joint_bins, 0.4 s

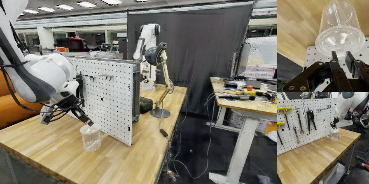R joints -5 16 4 -140 -108 163 126, 518 -5 140, 47 -29 -84, 44 90 -6, 20. Camera 141 -476 473, 83 47 -31, 50 -87 2

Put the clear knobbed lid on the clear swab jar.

129 128 128 128 130 126 126 134
